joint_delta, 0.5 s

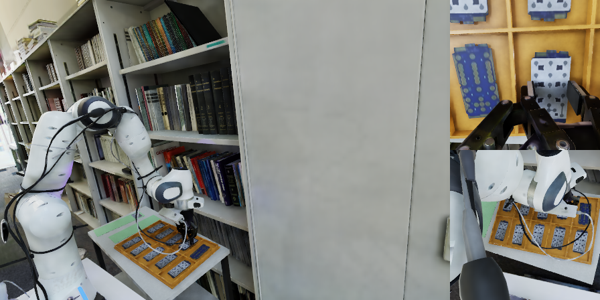R joints -10 23 -4 -140 6 158 -10, 436 -125 -3, -10 1 -100, 17 99 -1, 42. Camera -245 -837 643, 81 53 -25, 52 -84 -12

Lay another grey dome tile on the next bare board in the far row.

R497503504503508501496488
